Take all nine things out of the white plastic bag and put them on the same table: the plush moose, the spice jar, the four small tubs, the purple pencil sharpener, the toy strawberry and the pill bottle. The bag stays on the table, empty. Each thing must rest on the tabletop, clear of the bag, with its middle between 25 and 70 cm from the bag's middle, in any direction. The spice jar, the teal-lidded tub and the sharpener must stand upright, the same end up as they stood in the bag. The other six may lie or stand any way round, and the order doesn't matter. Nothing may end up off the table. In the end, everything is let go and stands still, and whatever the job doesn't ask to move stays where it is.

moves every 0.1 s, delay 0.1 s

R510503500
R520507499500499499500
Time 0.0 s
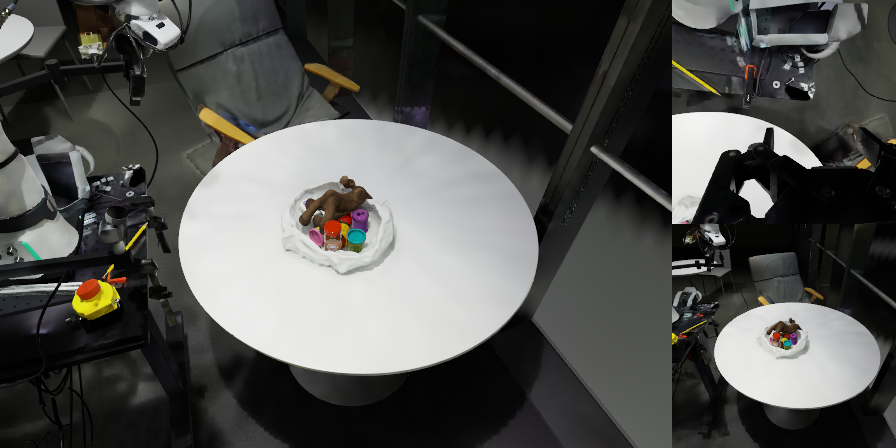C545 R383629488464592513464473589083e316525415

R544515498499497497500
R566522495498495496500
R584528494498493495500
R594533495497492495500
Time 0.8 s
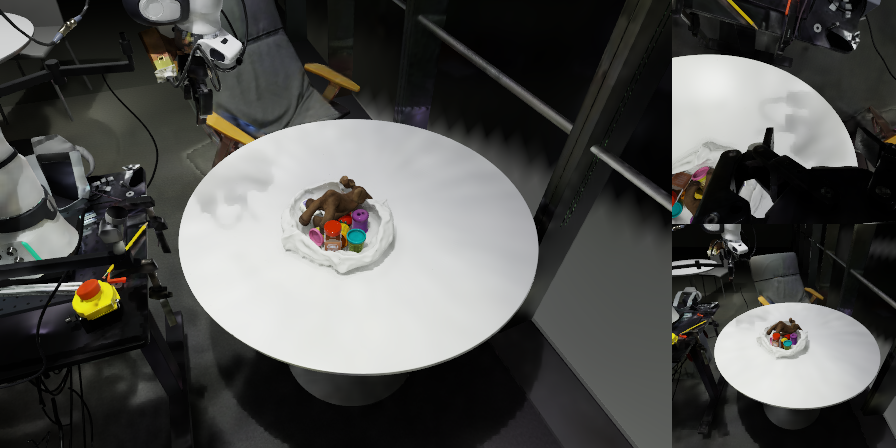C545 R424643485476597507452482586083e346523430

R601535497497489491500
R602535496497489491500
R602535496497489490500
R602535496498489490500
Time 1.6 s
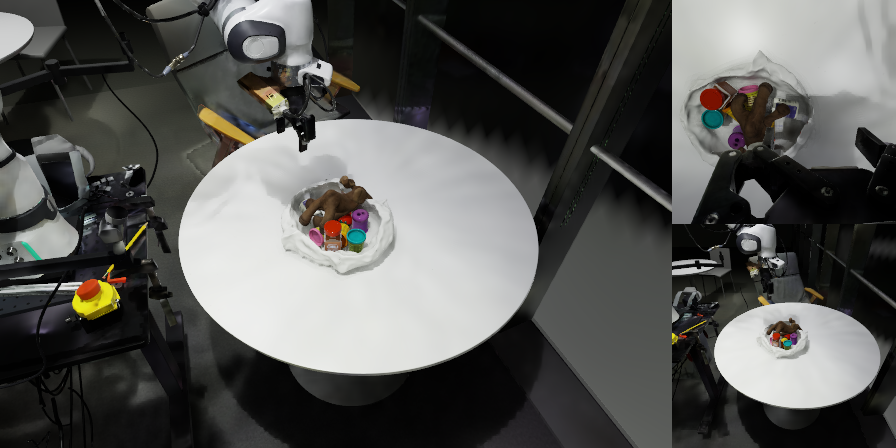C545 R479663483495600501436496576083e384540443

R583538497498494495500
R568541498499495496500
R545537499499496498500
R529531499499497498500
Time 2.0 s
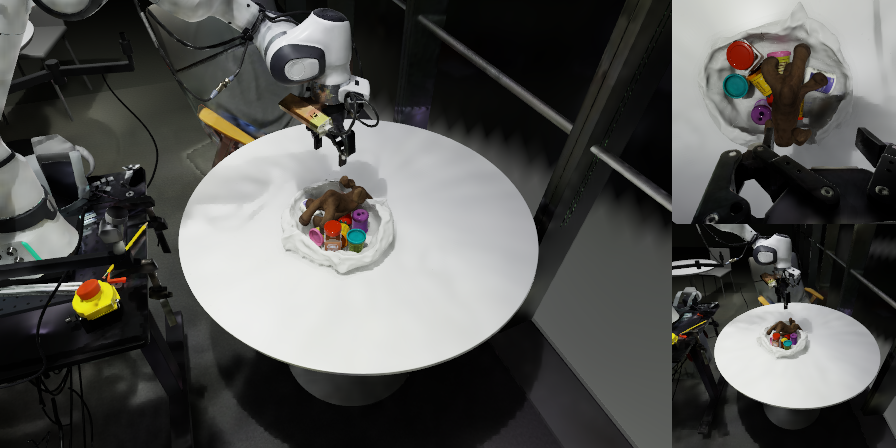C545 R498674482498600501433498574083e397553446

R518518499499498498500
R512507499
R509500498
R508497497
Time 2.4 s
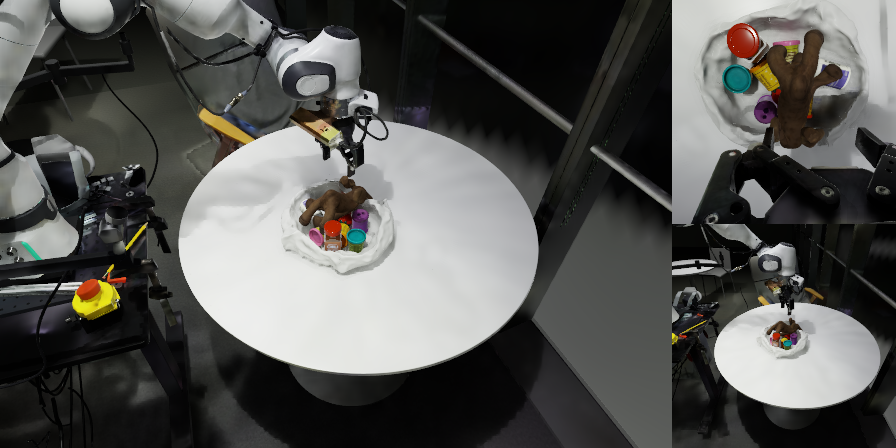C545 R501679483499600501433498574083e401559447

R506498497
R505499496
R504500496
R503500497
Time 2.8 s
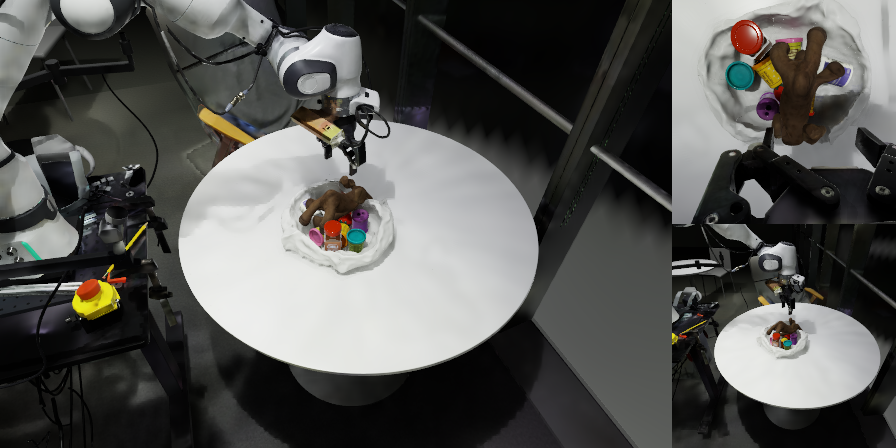C545 R503678483500600500432500573083e402559447

R502501498
hold
hold
hold
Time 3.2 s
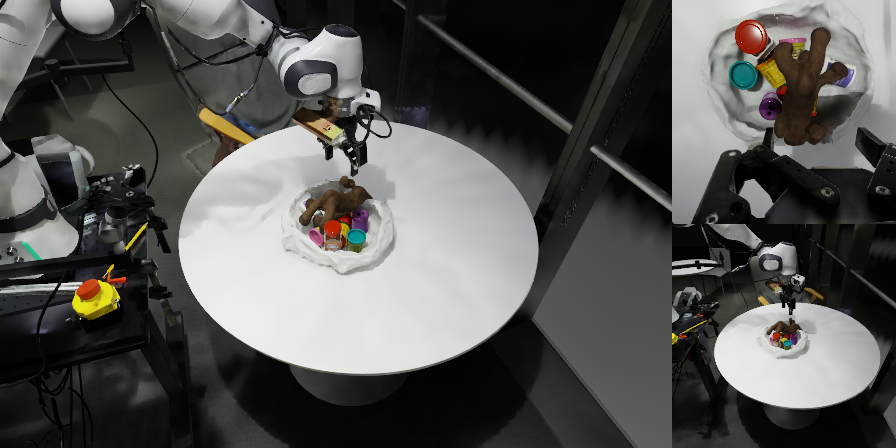C545 R503679482500600500431500573083e402560447

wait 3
R502507500
R504515500
R504531499500502500500
R504544498
R504555498
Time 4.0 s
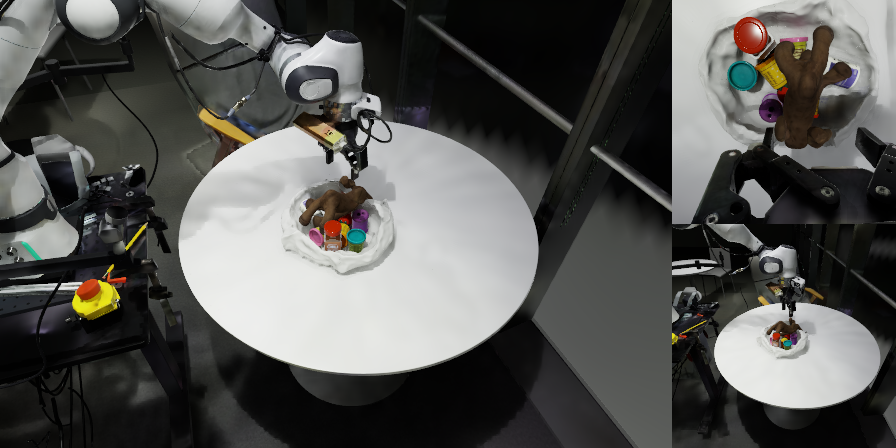C545 R503685481500600500432500573083e404564448

R504559499
R504553500
R504545502
R502531502
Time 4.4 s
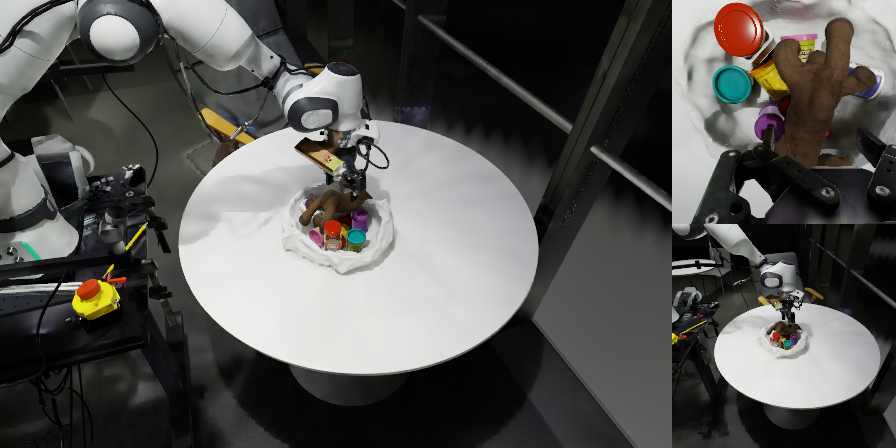C545 R503702481500600500432500573083e408572449

R500521501
R500510501
R501503501
hold
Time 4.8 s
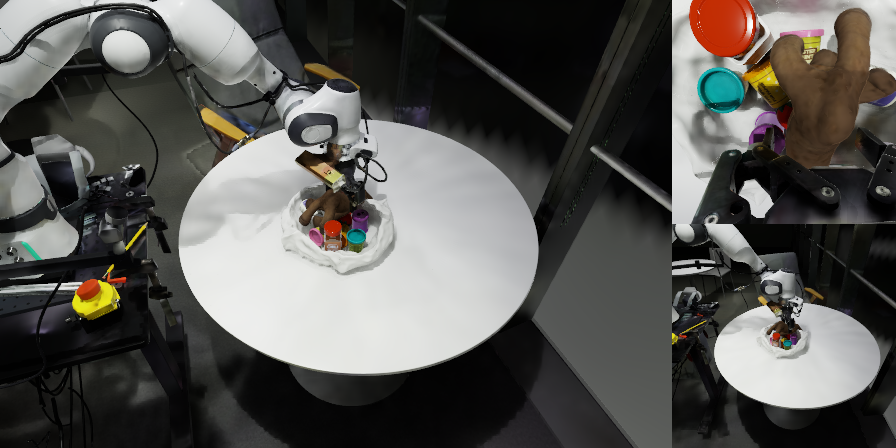C545 R503708481500600500432500573083e410576449

R501498501
hold
hold
hold
R499499500500502500460
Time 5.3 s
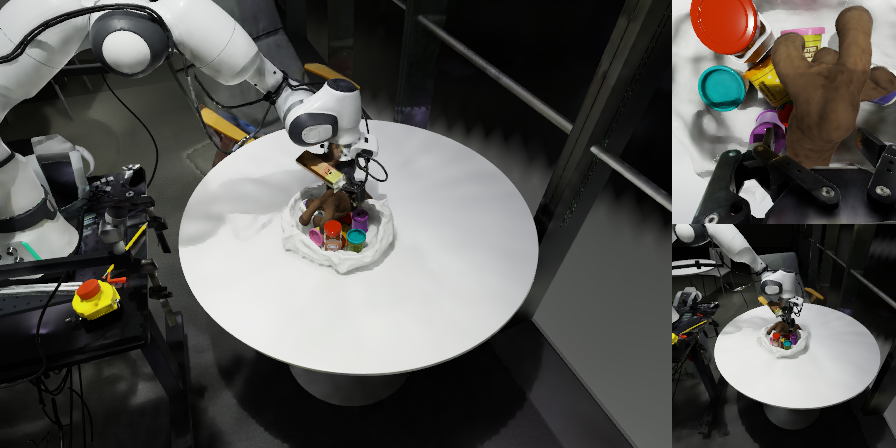C545 R503707481500600500432500573083e410576449

R499499500500502500460
R499499501500502500460
R499499501500502500460
R499499501500502500460
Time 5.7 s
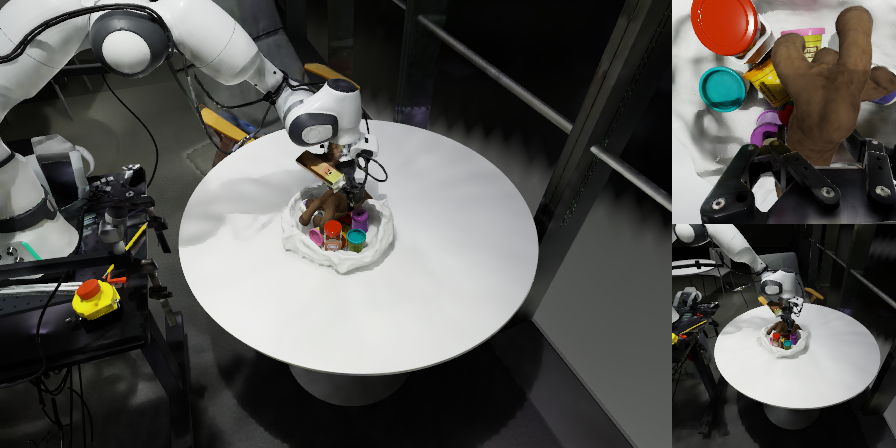C545 R504707481500600500433500574051e410576449

R499500501500501500460
R498501501500501501460
R498501501500500501460
R498501501500500501460
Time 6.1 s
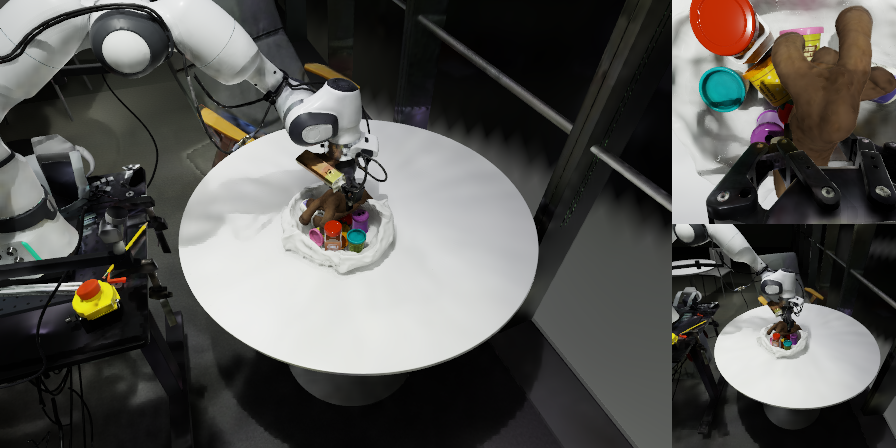C545 R504707481500600500433501574047e410576450

R498501501
R498501501
R498501501
R498501501
R498501500
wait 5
R499492499
R499483499
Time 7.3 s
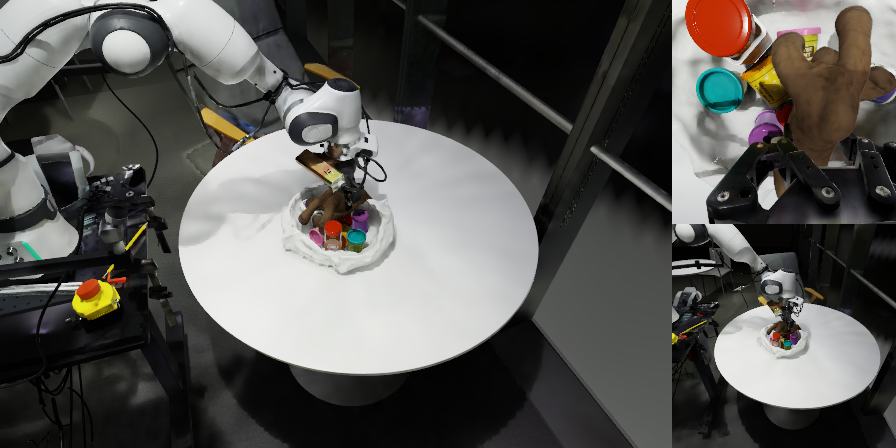C545 R503707481500600500433500575047e409576450

R498463500
R496443501
R486436522500498499490
R474438542500497499490
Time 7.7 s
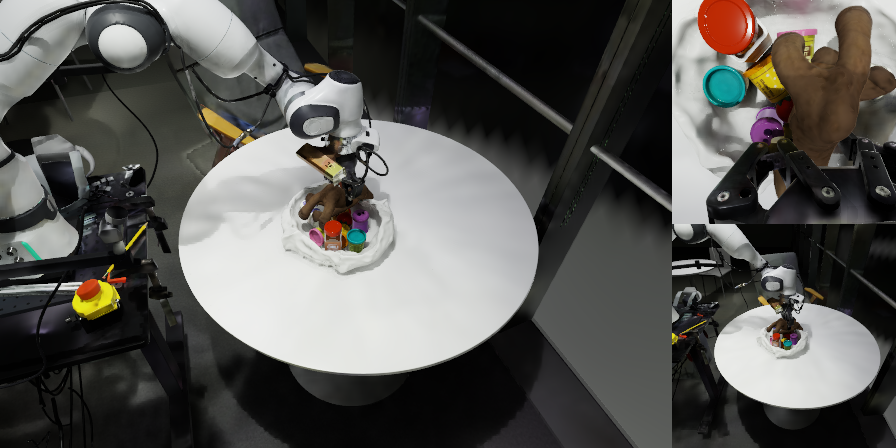C545 R504699483499600500433500574047e407572451

R461459562500496499490
R454479574500495500490
R453495577500494500490
R456502576500494499490
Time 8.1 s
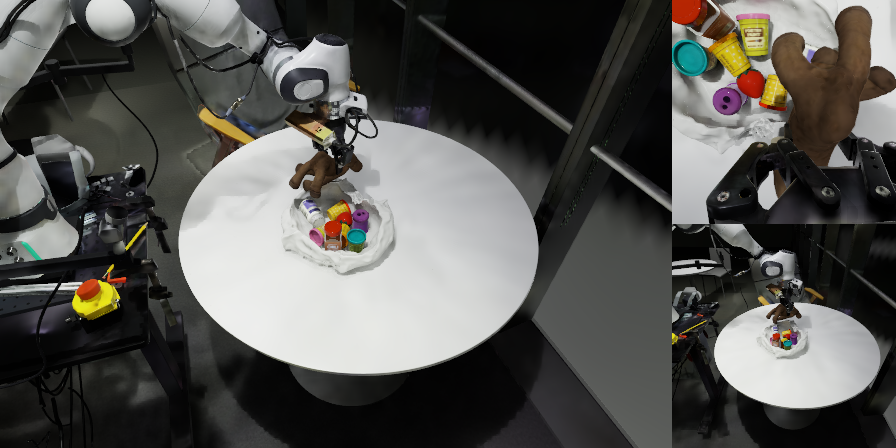C545 R492690505499600500428499570047e401566457

R461504574500494499490
R466505574500493498490
R471506575500493497490
R474506577499493497490
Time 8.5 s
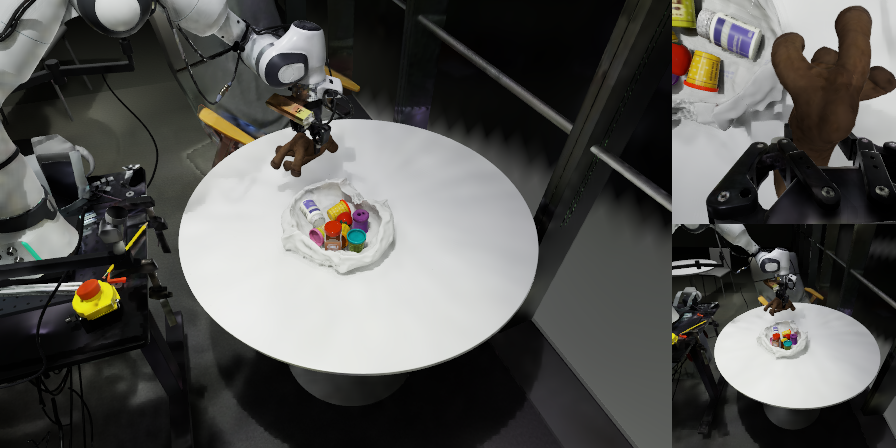C545 R478692529497600501423498564047e396568467

R476507578499493497490
R477508580499493497490
R481516575499494497490
R484525571500495497490
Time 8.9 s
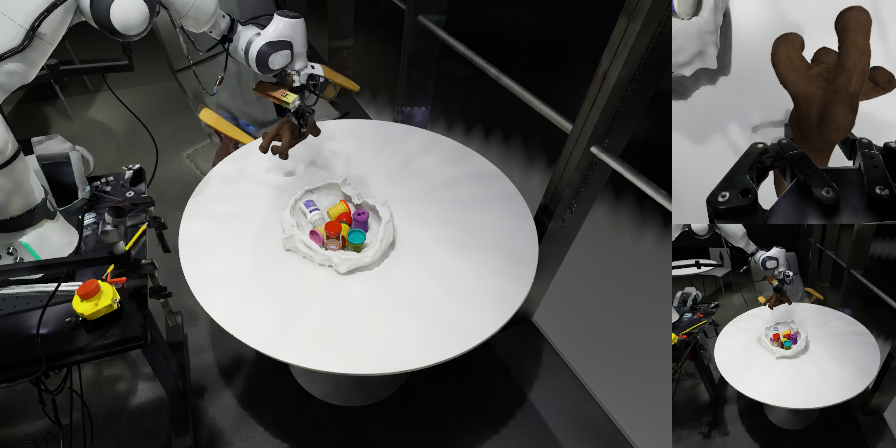C545 R465695553497600500418498557047e393576477

R494536551500497497490
R503545534500498497490
R512541517500500497490
R517533508500501497490
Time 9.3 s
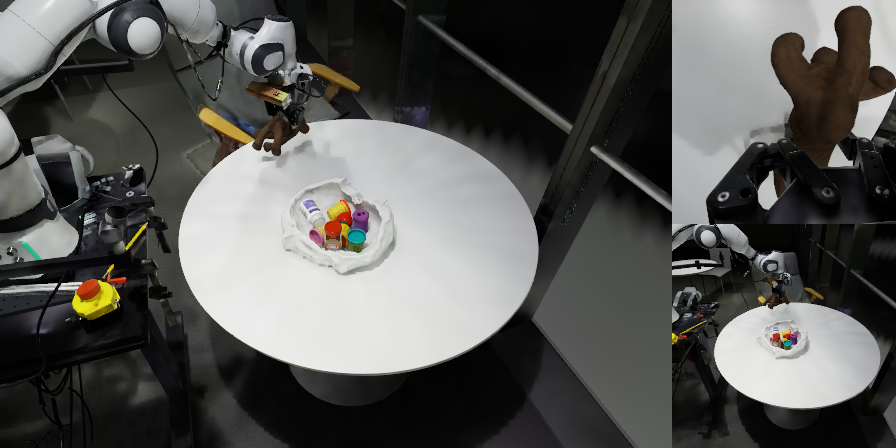C545 R459708566497600499416498554047e391588484

R518521504501501497490
R517512503501501497490
R516503502501501497490
R514500501500501497490
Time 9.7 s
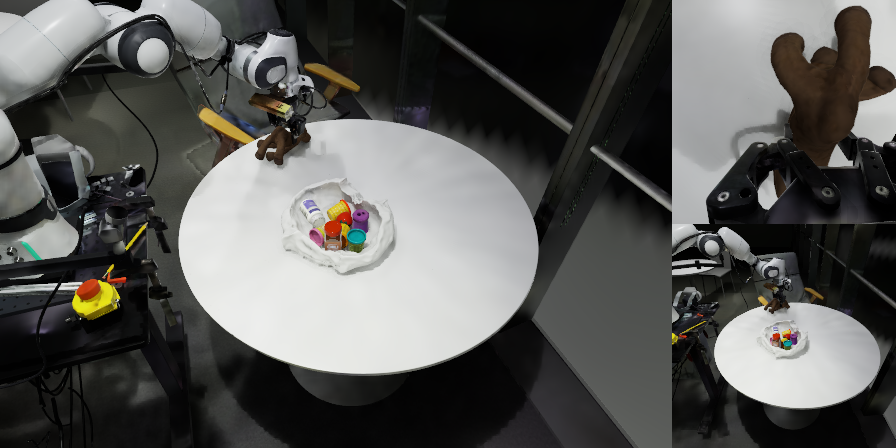C545 R460714567498600500416498554047e391596485

R512500499500501497490
R512500499
R511499498
R511499498
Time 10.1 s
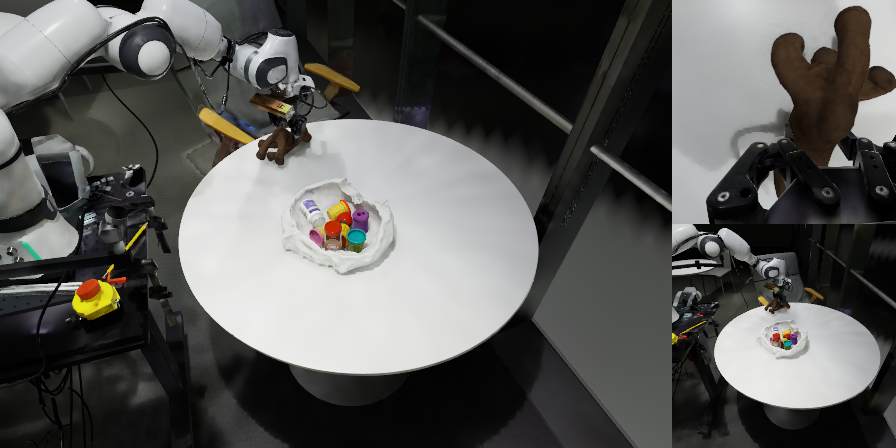C545 R461714567498600499416499554047e392597485

R509499498
R507500499
R504500500
hold
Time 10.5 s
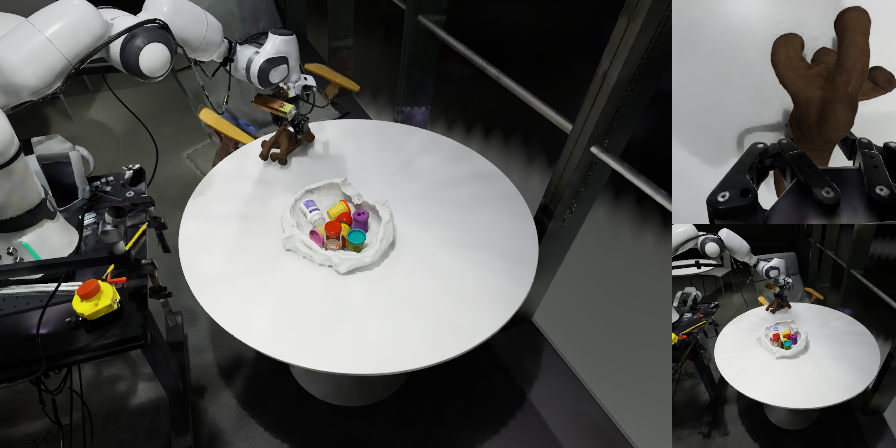C545 R463714566500600499416501554047e392598485

R499500502
R499500503
R499500503
R499499502
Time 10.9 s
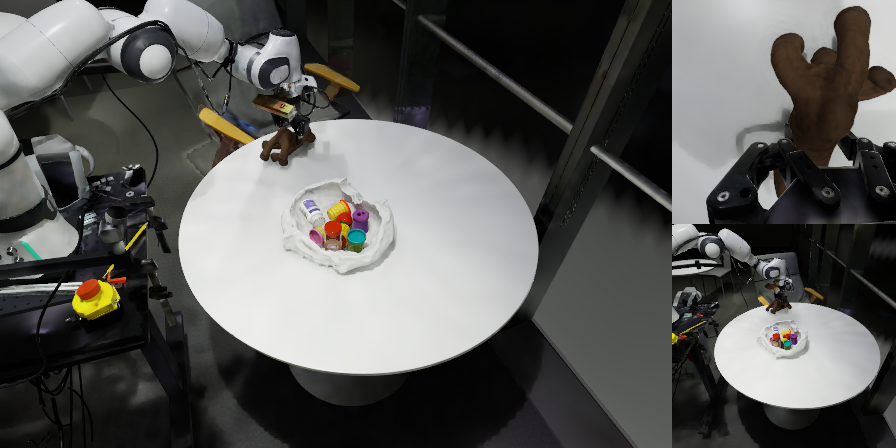C545 R464714566500600499416500555047e392598484

R499499502
hold
hold
hold
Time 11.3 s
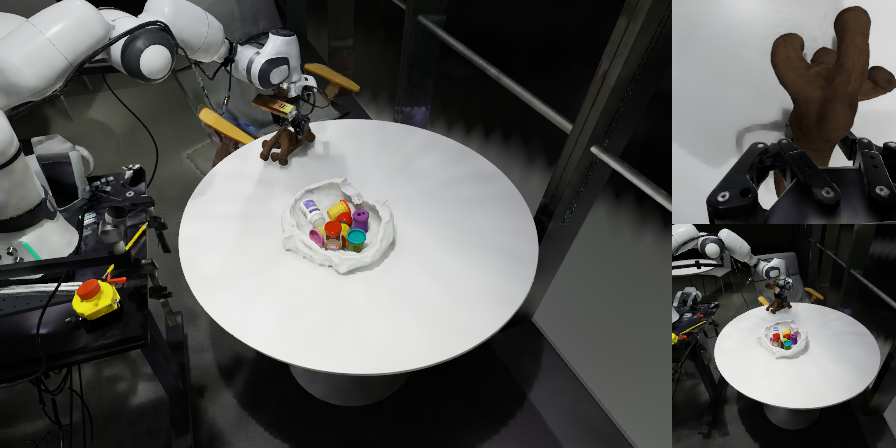C545 R463714567500600500416500555047e392598485

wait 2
R499500500500500500533
R499500500500500500533
R499500499500500500533
R499500499500500500526
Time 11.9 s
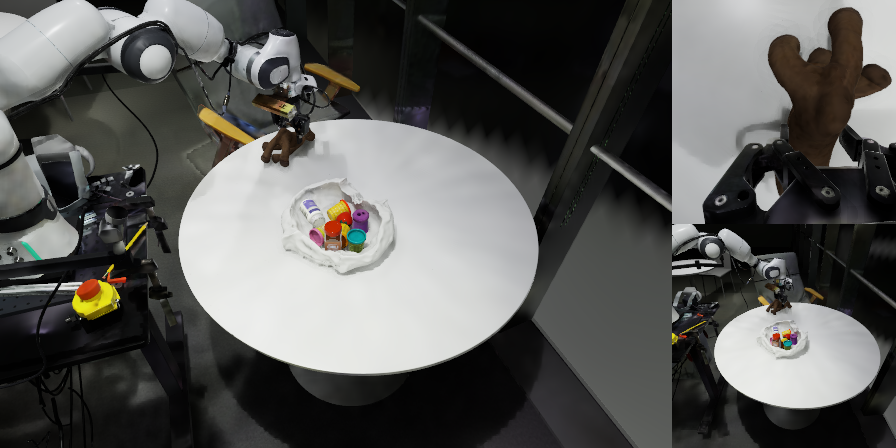C545 R463714567500600500416500555063e392598485

R499500499500500500517
R499500499500500500508
hold
hold
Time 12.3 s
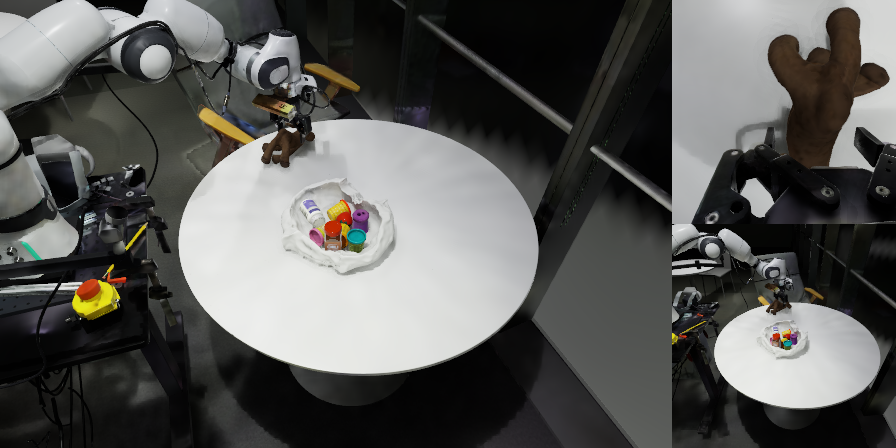C545 R463714567500600500416500555080e392598485

hold
hold
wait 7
R499490499
R499481499
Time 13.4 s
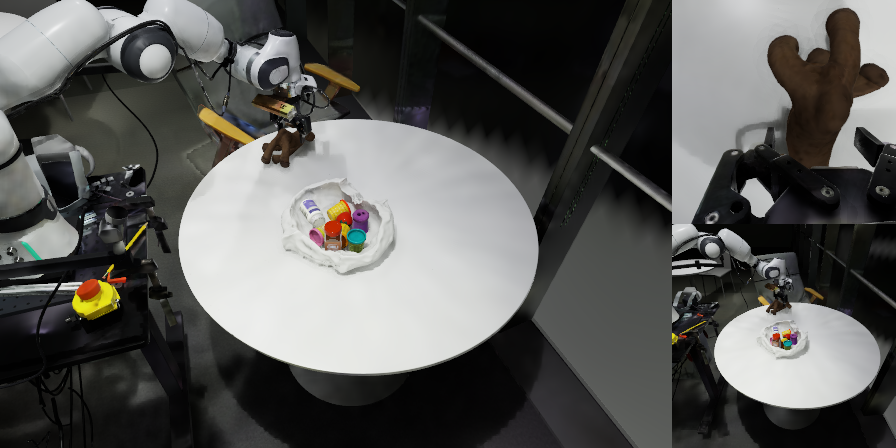C545 R463714567500600500416500555080e392596484

R499459496
R498440492
R504438467499502501500
R508442442498504502500
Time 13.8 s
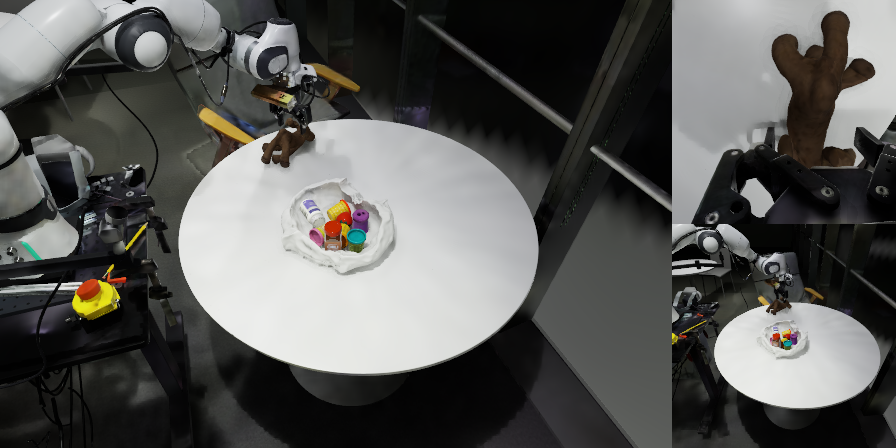C545 R465701567503600501416501555080e392587482

R513463417498506503500
R516481405499506503500
R517494402501506503500
R515500404502506503500
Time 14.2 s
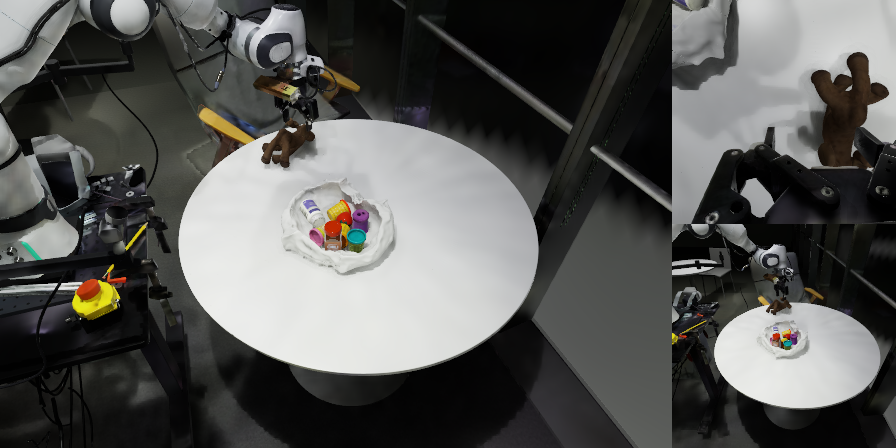C545 R473691542502600498421503561080e393570473

R515500409502506502500
R516497413502506501500
R517495417502505501500
R518494419502505501500
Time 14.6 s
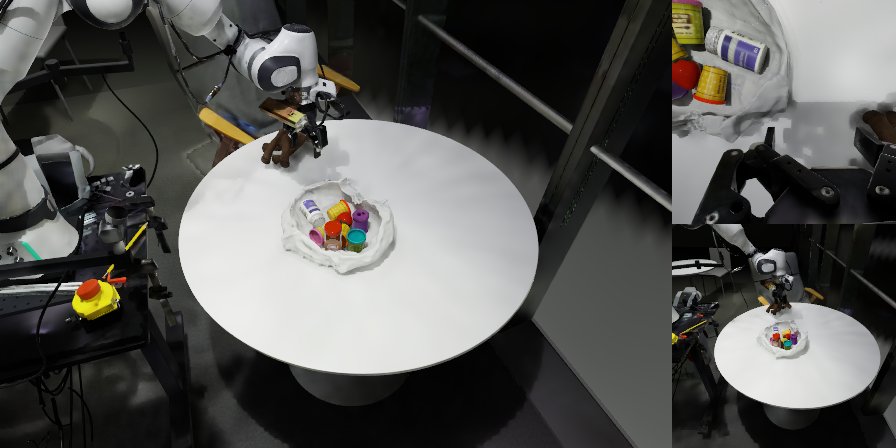C545 R480692512501600498427502568080e396561461

R520495420503505501500
R522495420503506500500
R524496420503505500500
R526497421503505500500
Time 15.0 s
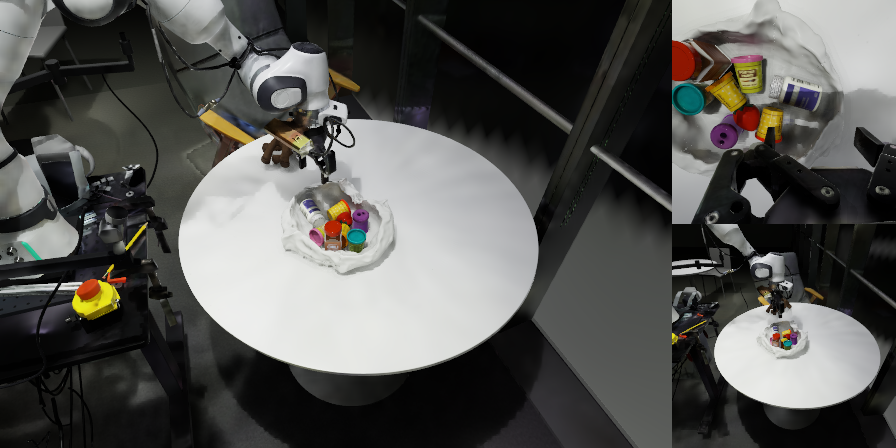C545 R486692484500600498433502574080e398557451

R526497425503503500500
R527497428502503499500
R524502441
R522506453
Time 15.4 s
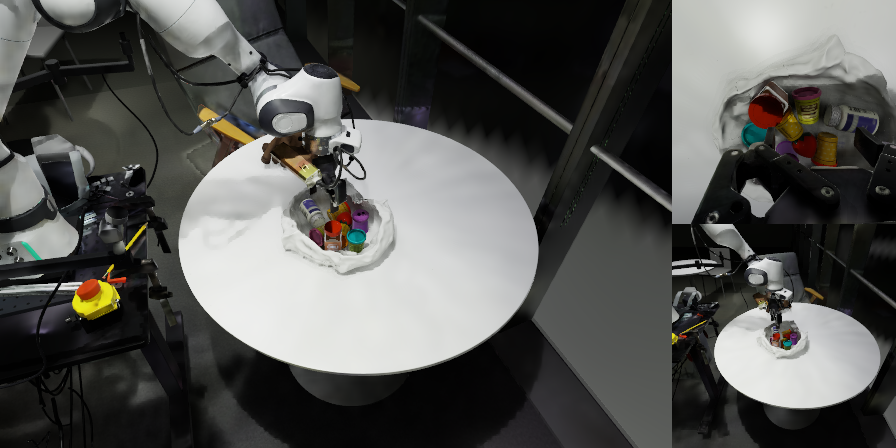C545 R493691457499600497438502579080e400555442

R517512475503498499500
R514518491503498499500
R512517503503497499500
R511515509502497500500
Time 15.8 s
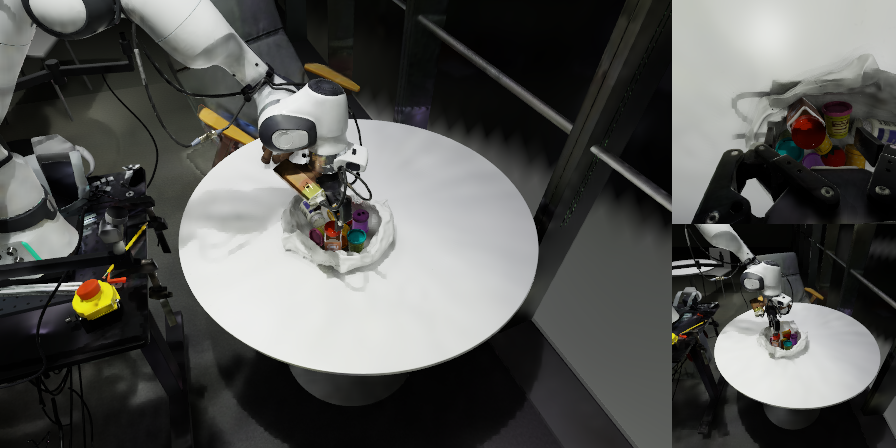C545 R494693448499600498439501579080e402556438

R512510510502497499500
R513507510502497499500
R514505510502497499500
R514505510502497499500
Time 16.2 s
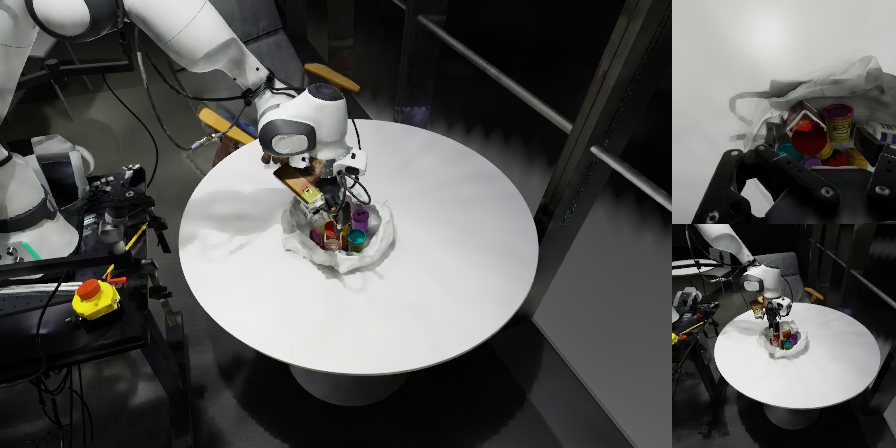C545 R494695448499600498439501579080e403557438

R513505509502498499500
R511504506
R507503502
R504501500
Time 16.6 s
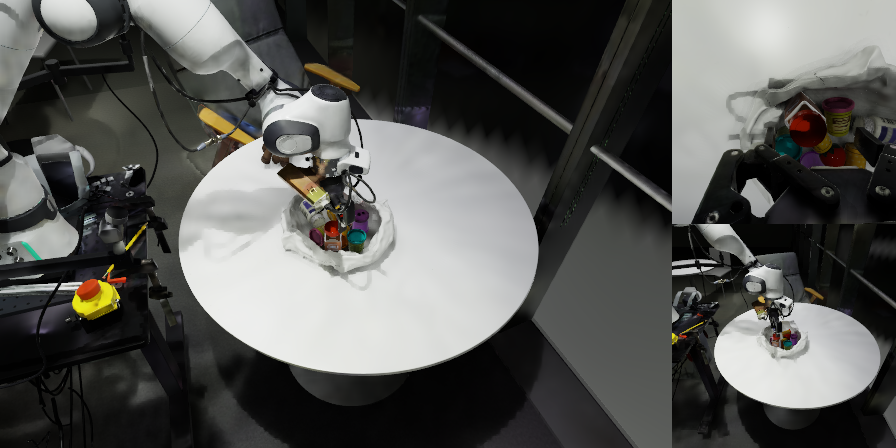C545 R497696451500600499437501578080e404559438

hold
R500498499
R498498499
R497498499
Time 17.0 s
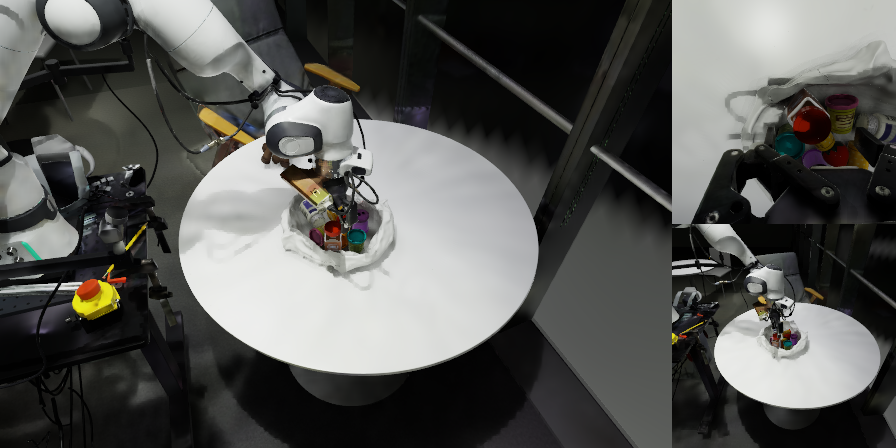C545 R498696451501600500437501578080e404560438

R497499500
R497499500
R497499500
R497499500
R497499499
R497499499
R497499499
R497499499
R497498499
R498498499
R498498500
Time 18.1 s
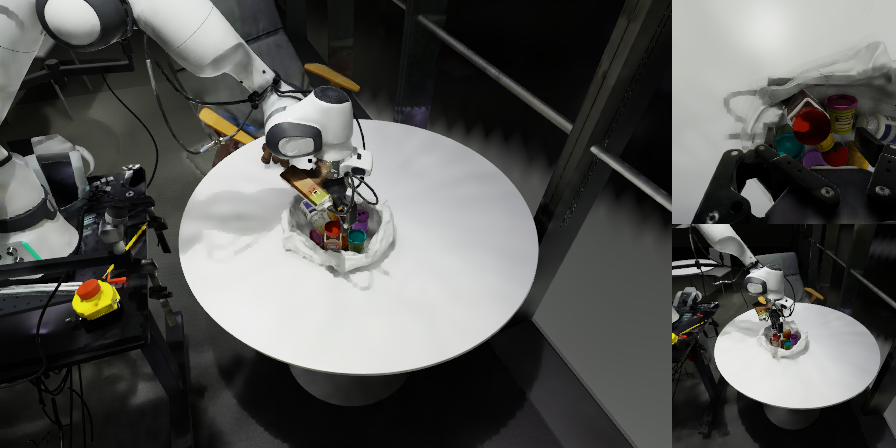C545 R497697451500600500437500578080e405560438

R499498500
R501504500
R504512499
R502517499
R500521498
R501519499
R504515500
R506511501
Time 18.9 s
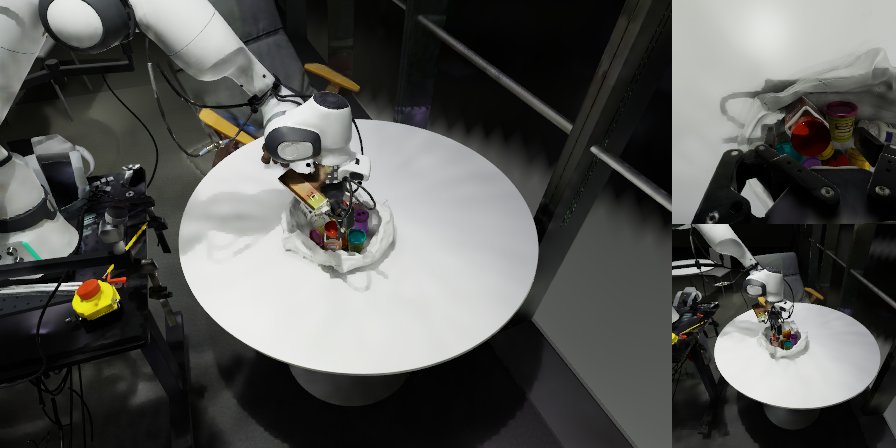C545 R495700450498600499437499578080e405561438

R508509501
R508508501
R508508501
R508508501
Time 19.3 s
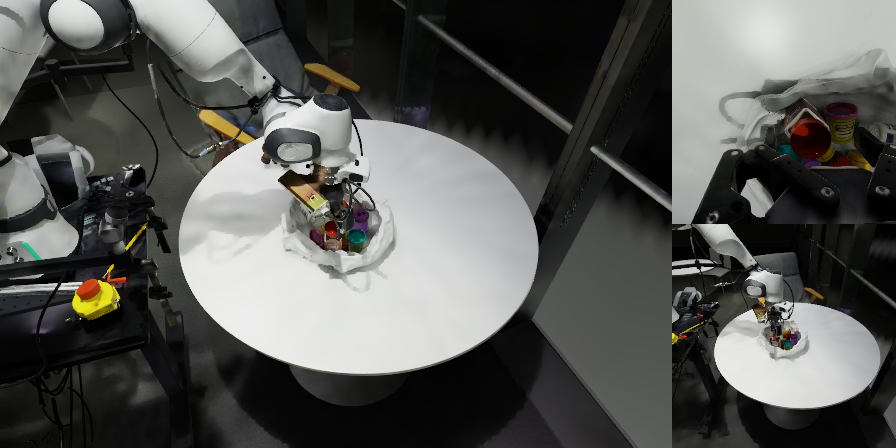C545 R496700450499600499437500578080e405562438

R507506501
R506504501
R505501501
R503499501
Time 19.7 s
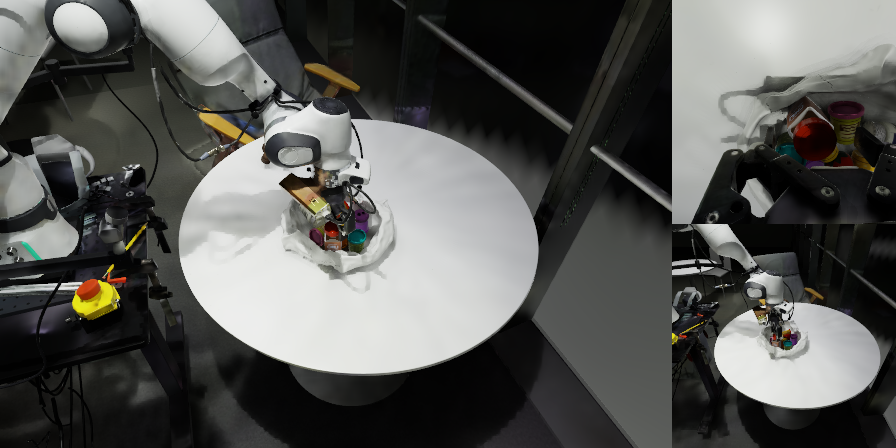C545 R497702450500600499437500578080e406563438

R501499501
hold
hold
hold
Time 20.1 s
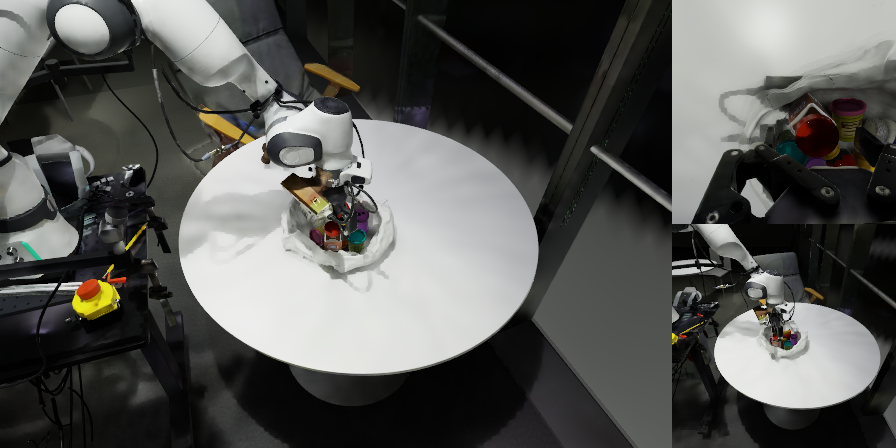C545 R498702450500600500437500578080e406563438

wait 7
R499500500500500501460
R499500500500500501460
R499499500500500501460
R499499500500500500460
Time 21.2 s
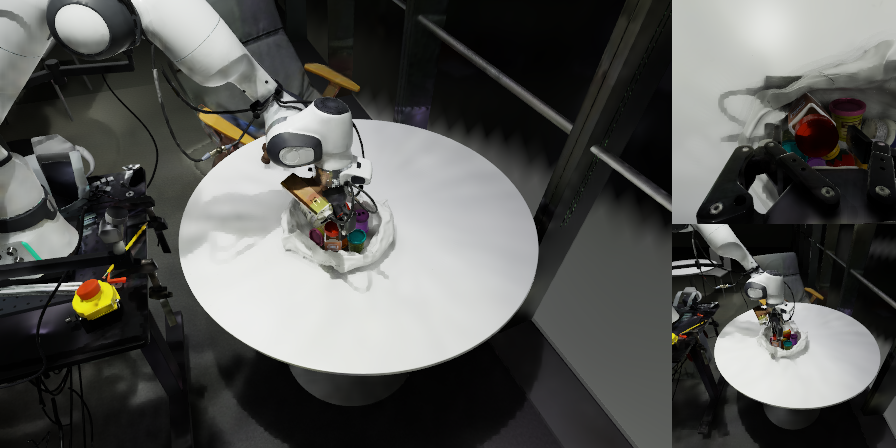C545 R498702450500600500437500578058e406563438

R499499500500500500460
R499499500500500500460
R499499500500500500460
R499499500500500500460
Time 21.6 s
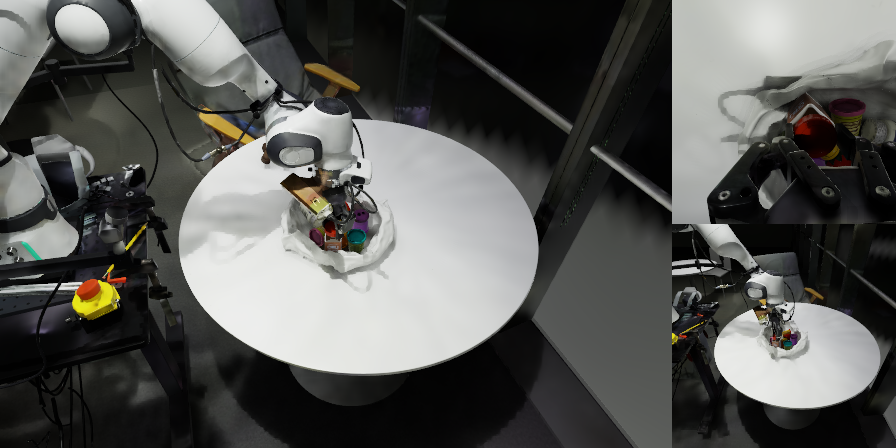C545 R498702450500600500437500578045e406563438

R499499500500500500460
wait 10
R499490500
R498481499
R498459500
R497438500
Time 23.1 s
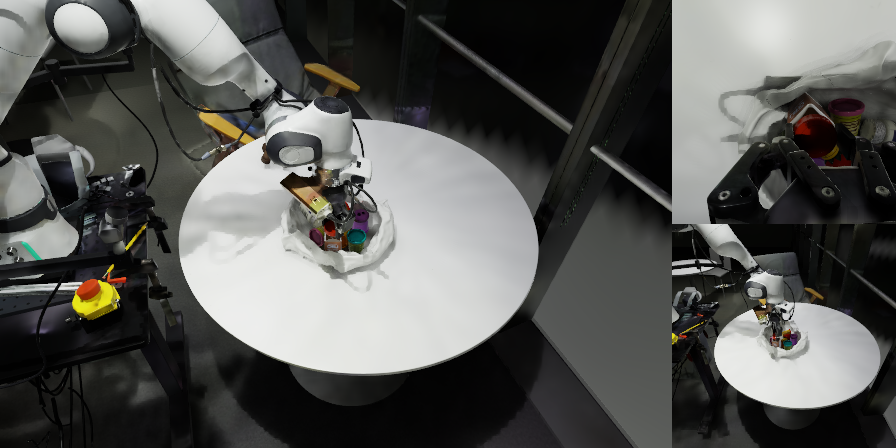C545 R497700450500600500437500578045e405561438

R494425516
R489419533
R484440558
R481463578
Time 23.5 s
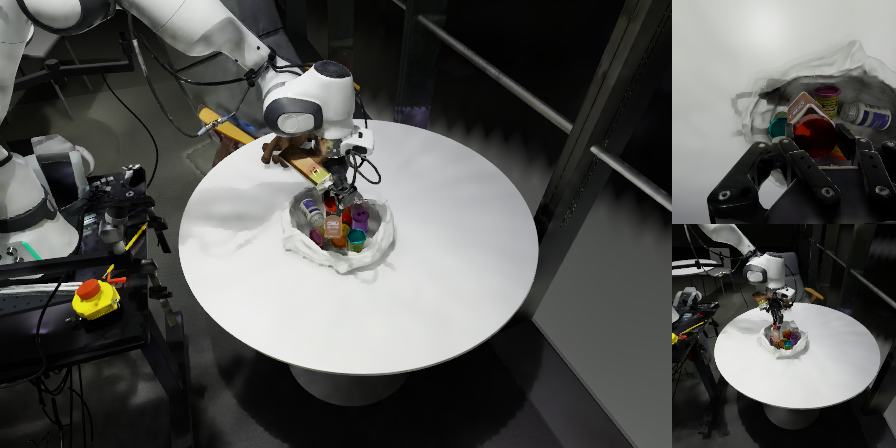C545 R497679458500600502436499577045e398552439

R481487589498502500490
R484503591497503500490
R488509588497503499490
R496510586496503499490
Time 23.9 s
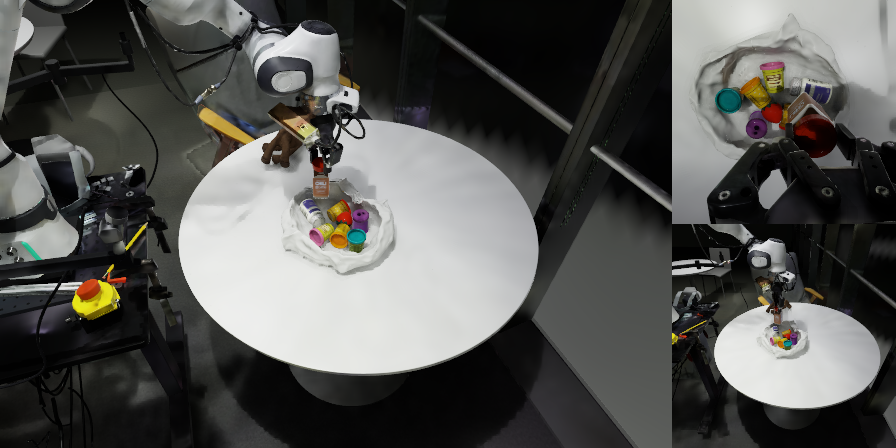C545 R488675487498600503436496577045e394550448

R501511586496503498490
R504511587496503498490
R505514589496503497490
R506516590496502497490
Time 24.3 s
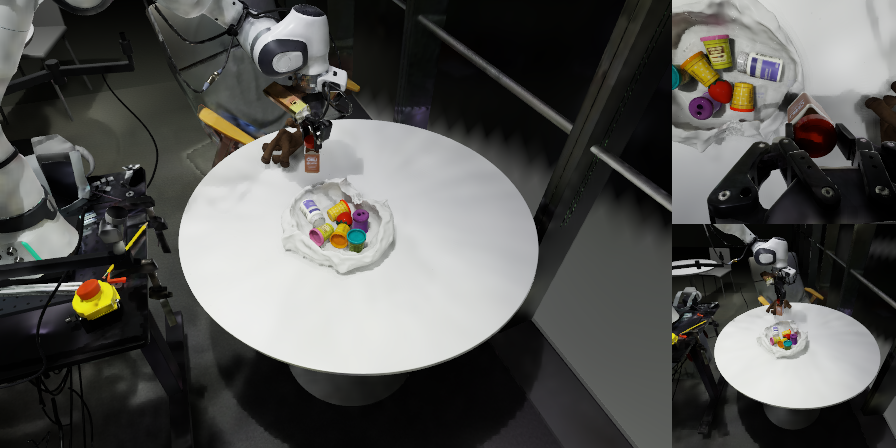C545 R482677514497600503436496577045e394556458

R507528585496502497490
R508539580496503497490
R512551558496503497490
R515559539496503497490
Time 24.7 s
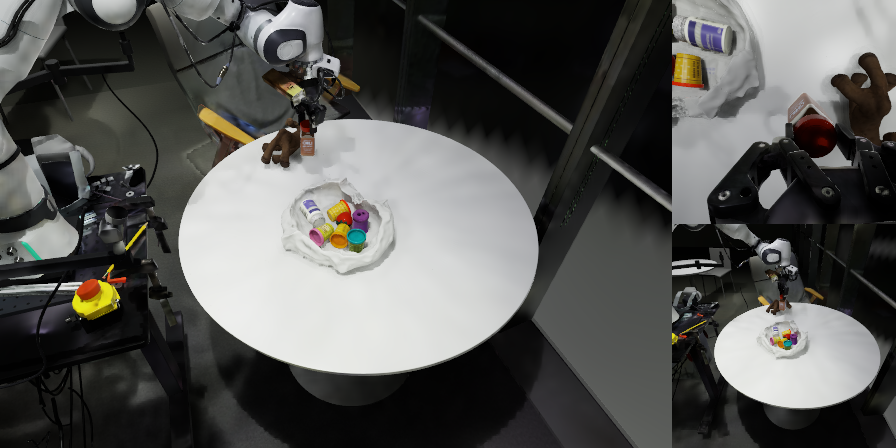C545 R478685539497600503436496577045e395568469

R518554519497503496490
R519545508497503496490
R519531505497502495490
R519521505498502495490
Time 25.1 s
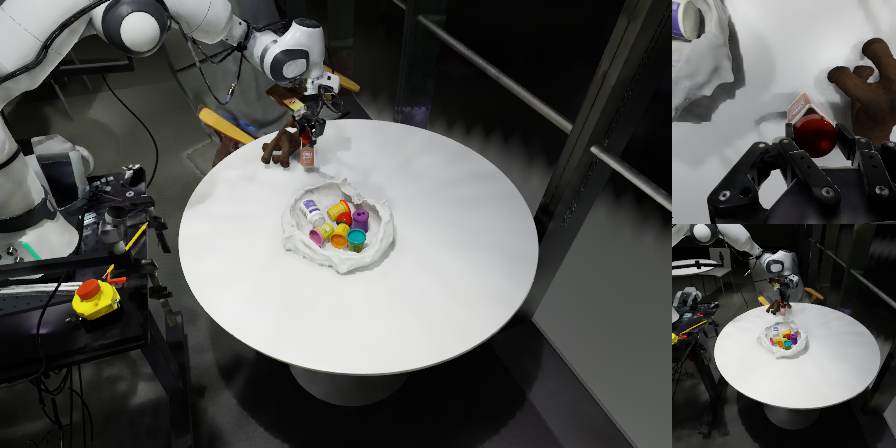C545 R478700542495600501436496577045e398580473

R518512505498502494490
R516507504498502495490
R515504503498502495490
R514504502498502495490
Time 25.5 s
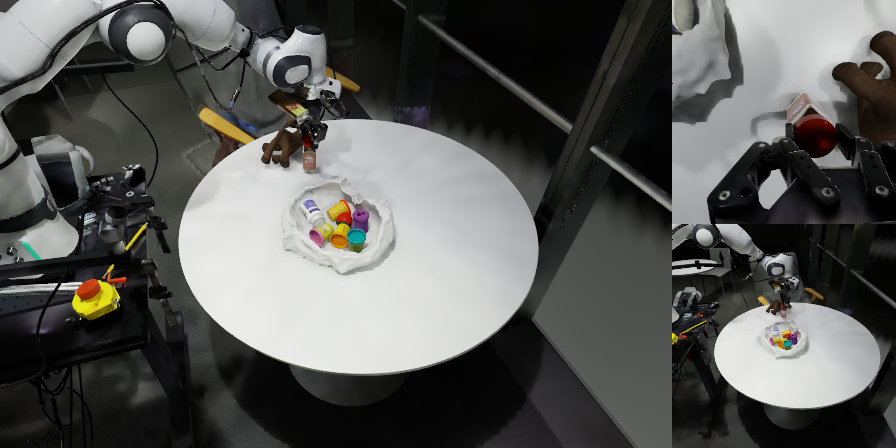C545 R480701543496600502436496577045e399584474

R513504501498502495490
R512505500498502495490
R510505501498502496490
R507504502499501497490
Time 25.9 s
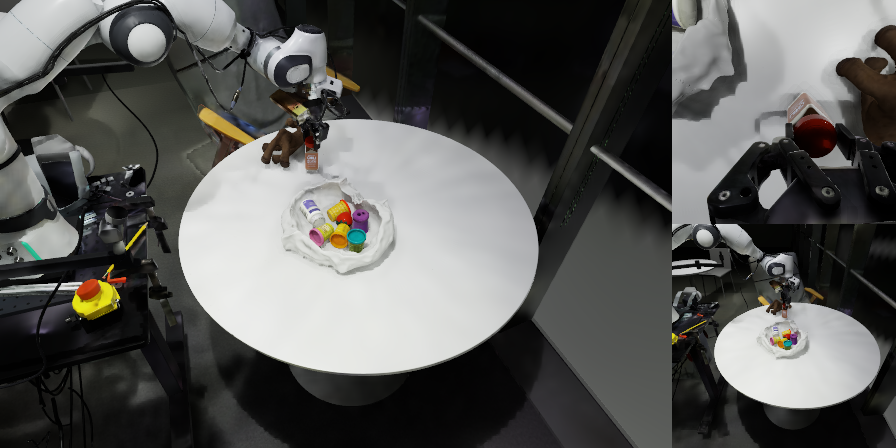C545 R482702543498600500437498578045e399585474

R504502502
R502501502
hold
hold
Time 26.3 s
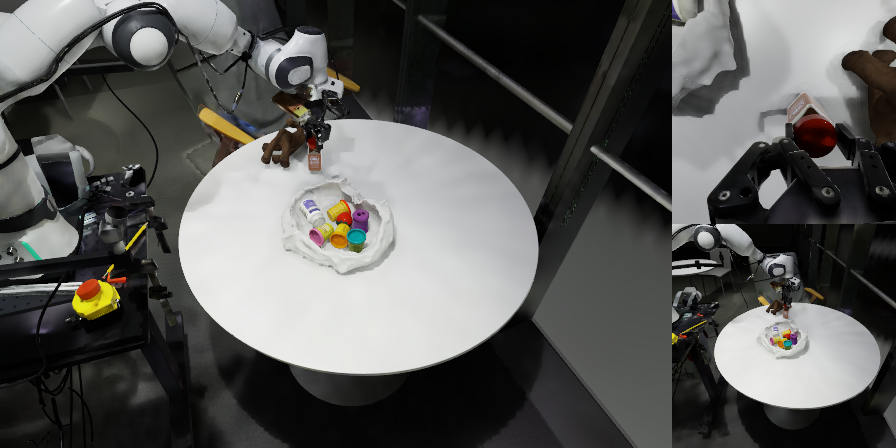C545 R483703544500600500437500578045e399586475

hold
hold
hold
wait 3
R499499499500500500538
